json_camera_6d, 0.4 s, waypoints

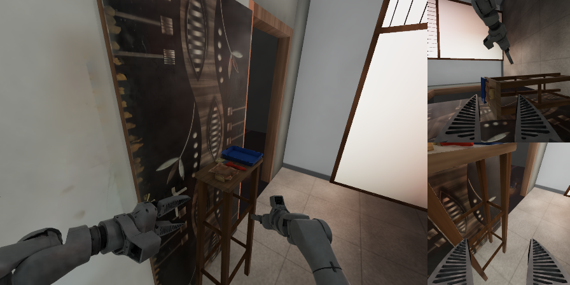R 249 360 838, -2 31 95, 100 2 1, 119. L -101 225 569, 62 5 78, -22 97 11, 79. Base. Camera 266, 0 -93 -37
{"right": {"position": [0.249, 0.360, 0.838], "rotation": [0.019, -0.950, 0.310, 1.000, 0.024, 0.010], "gripper": 0.119}, "left": {"position": [-0.101, 0.225, 0.569], "rotation": [0.753, 0.245, -0.611, -0.224, 0.968, 0.112], "gripper": 0.079}, "base": [0.000, 0.000, 0.000]}

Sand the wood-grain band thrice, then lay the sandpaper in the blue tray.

{"right": {"position": [0.249, 0.360, 0.838], "rotation": [0.019, -0.950, 0.310, 1.000, 0.023, 0.010], "gripper": 0.119}, "left": {"position": [-0.101, 0.225, 0.569], "rotation": [0.752, 0.245, -0.612, -0.224, 0.968, 0.112], "gripper": 0.080}, "base": [0.017, -0.012, 0.008]}
